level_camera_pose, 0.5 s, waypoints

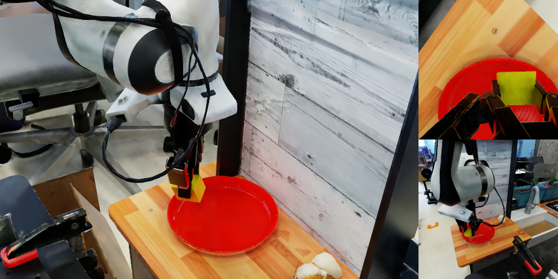R -34 563 681, -1 100 1, 23 0 97, 40. Camera 619, 0 57 82, 100 0 0
R491641420499600501523500597040

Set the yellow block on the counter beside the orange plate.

R472641419498600500523501597000
